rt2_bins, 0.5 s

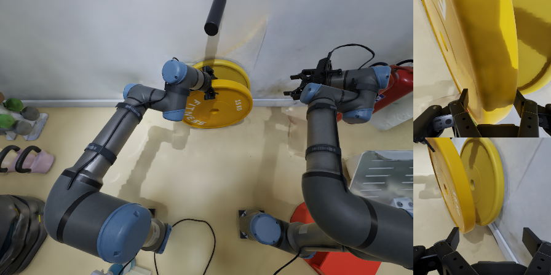R 605 -426 413, 41 68 -60, 89 -44 12, 88. L 607 -95 402, 46 -47 -75, 87 7 49, 64. Camera 73 -65 1026, 40 1 -92, 1 -100 -1

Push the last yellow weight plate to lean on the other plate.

0 128 128 128 128 128 128 0 137 129 129 128 134 128 66
